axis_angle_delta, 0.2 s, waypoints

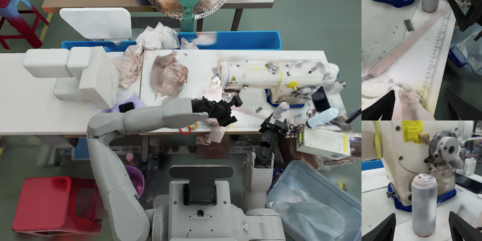R 456 -390 98, 87 -50 -3, -50 -87 0, 60. L 469 -180 101, 18 -71 -68, -95 -30 6, 57. Camera 24 49 1002, 42 1 -91, 0 -100 -1

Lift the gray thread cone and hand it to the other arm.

right position: 0.0 0.0 0.0; rotation: 0.26 0.55 0.79 0.1; gripper: 6.0
left position: 2.7 -0.3 0.6; rotation: 0.93 -0.17 0.32 8.0; gripper: 5.6
